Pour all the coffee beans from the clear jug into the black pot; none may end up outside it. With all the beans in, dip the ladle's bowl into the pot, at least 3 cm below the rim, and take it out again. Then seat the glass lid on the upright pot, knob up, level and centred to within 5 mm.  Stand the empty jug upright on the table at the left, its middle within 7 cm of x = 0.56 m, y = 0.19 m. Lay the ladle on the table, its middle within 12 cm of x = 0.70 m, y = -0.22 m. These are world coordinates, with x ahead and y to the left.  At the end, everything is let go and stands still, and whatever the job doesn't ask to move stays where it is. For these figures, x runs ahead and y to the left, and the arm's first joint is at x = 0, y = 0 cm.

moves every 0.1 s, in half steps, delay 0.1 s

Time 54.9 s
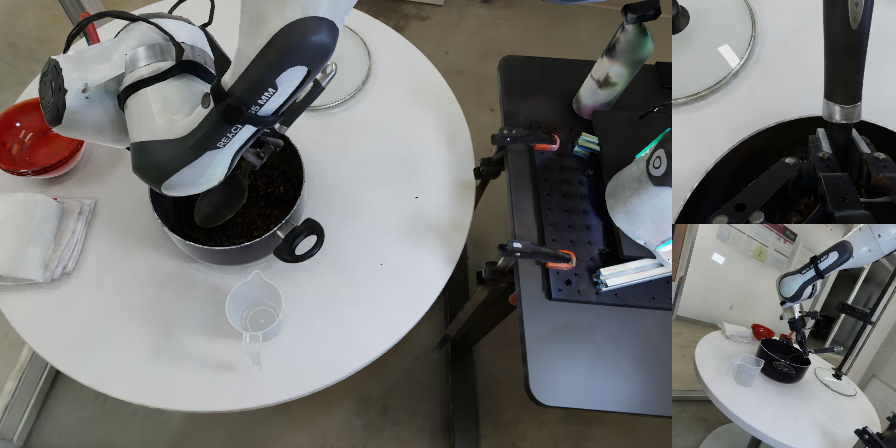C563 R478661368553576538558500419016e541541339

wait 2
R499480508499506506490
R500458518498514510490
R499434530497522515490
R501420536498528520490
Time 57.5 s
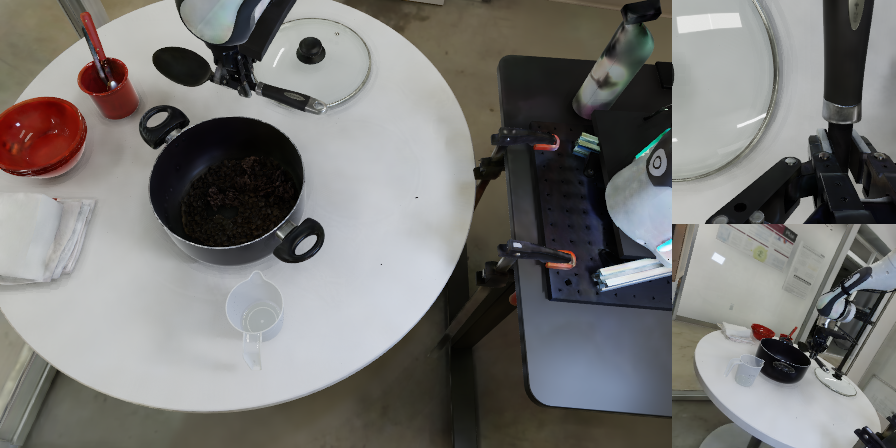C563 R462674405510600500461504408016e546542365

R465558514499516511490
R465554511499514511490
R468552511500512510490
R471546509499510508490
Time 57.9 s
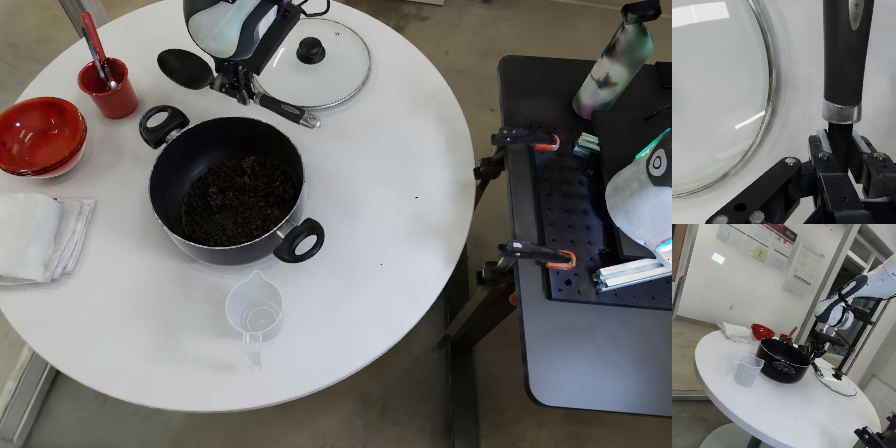C563 R460681407506600500455502411016e544547366

R474542506499508508490
R474538503499506506490
R474536503499504506490
R476536502499504506490
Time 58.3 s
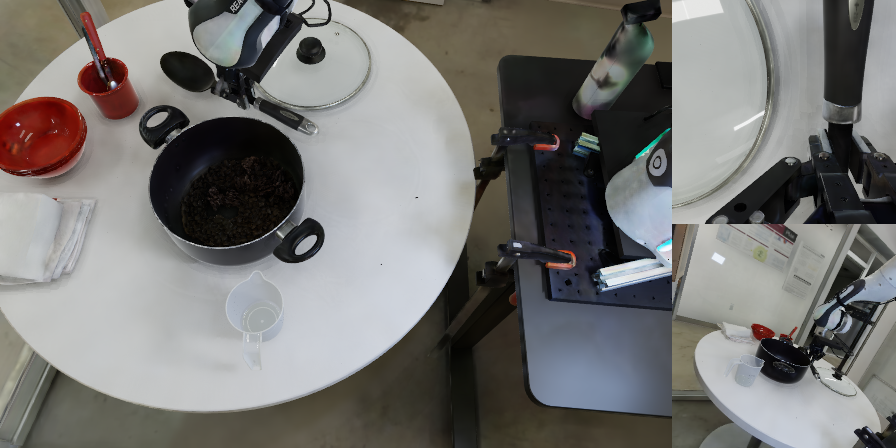C563 R460685407504600500453502412016e544550367

R476538502499504506490
R478534502498504504490
R478528502498504504490
R477522503498504504490
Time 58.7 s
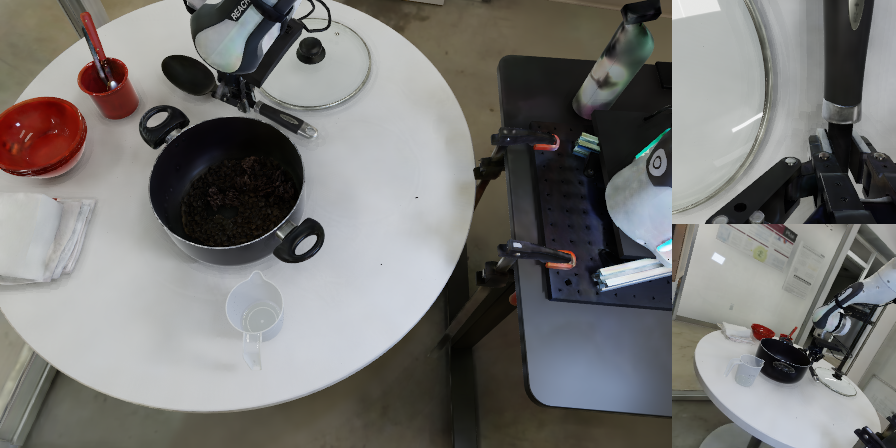C563 R460687407504600500452502412016e543552367

R477520501
R479518499
R479518499
R483518501
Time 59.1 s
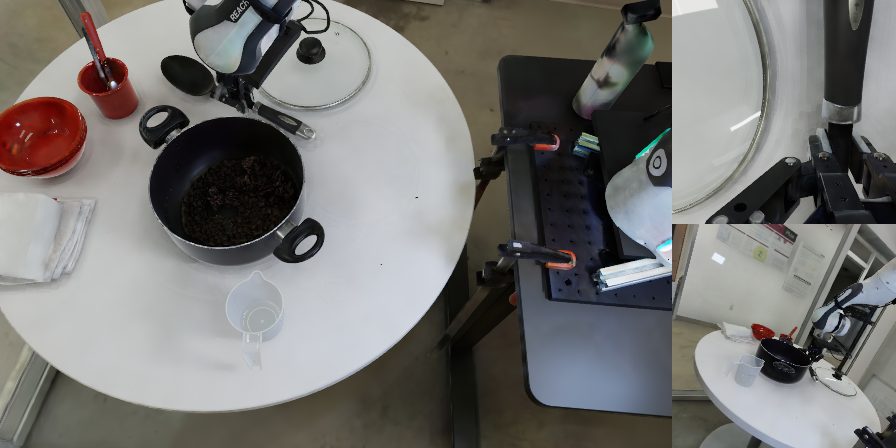C563 R458688408503600499452501412016e543553367

R488512502
R494508502
R496500501
hold
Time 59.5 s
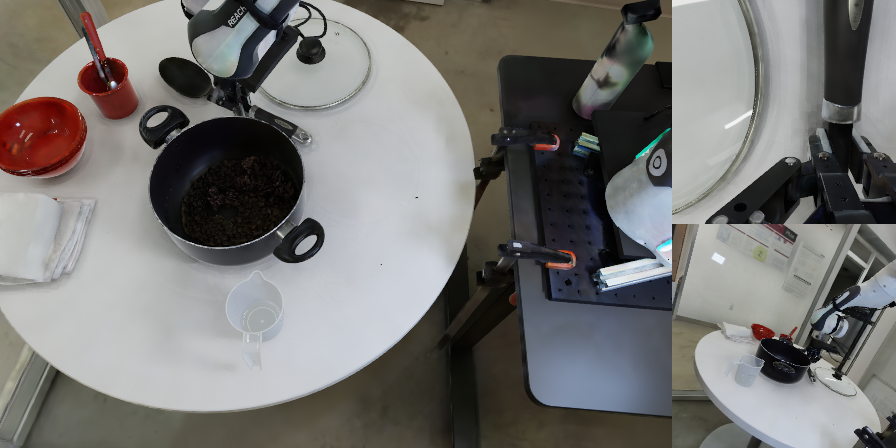C563 R457690408502600499451500413016e542556368

hold
R503498497
R504498499
R504498499
R504498499
R504498499
R504498499
R504498499
R504498499
R504498499
R504498499
R504498499
R504498499
R504498499
R504498499
R503496500
R503496500
R503496500500500500537
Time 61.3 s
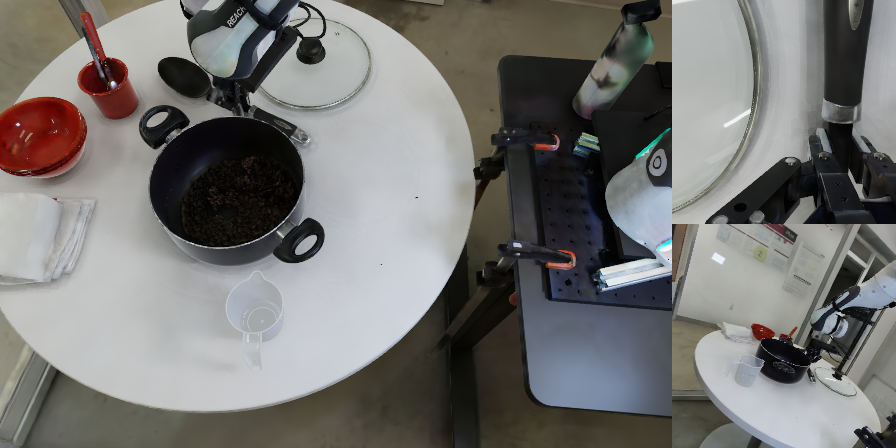C563 R456690408502600499451500413016e542557368

R503496500500500500537
R502498499500500500536
R500498500500500500528
R500502500500500500518
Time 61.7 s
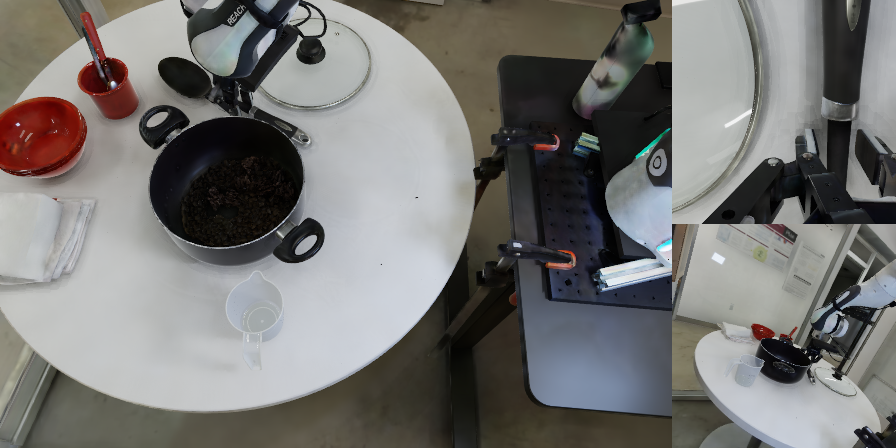C563 R457690408502600499451500413039e543556368

R500502500500500500509
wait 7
R500480503
R501456504
R508436519500500500509
